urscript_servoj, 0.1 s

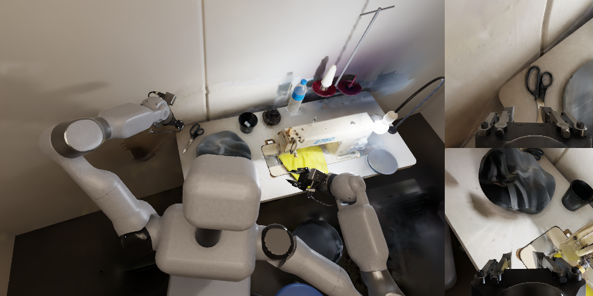R joints -149 28 128 129 36 -18 -65, 315 -309 934, 43 45 -79, 90 -29 33, 32. L joints 90 62 -46 -105 -147 32 -5, 535 200 919, 38 -14 -91, -34 -94 0, 40. Camera -149 -35 1943, 50 2 -87, 8 -100 3
servoj([-2.5954, 0.4849, 2.2304, 2.2544, 0.6218, -0.3214, -1.1326]) # right
rq_move(163) # right
servoj([1.5626, 1.0822, -0.8076, -1.8382, -2.5690, 0.5597, -0.0922]) # left
rq_move(140) # left

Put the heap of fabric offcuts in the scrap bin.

servoj([-2.5984, 0.4445, 2.2496, 2.2744, 0.5944, -0.3243, -1.1439]) # right
rq_move(165) # right
rq_move(139) # left
